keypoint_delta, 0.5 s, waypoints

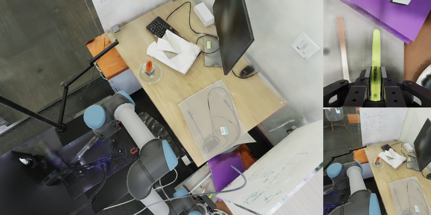R 282 1415 -168, 40 90 19, 67 -15 -73, 10. Camera 1309, 0 95 31, 100 0 0

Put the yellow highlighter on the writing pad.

R500503501505499495495501507
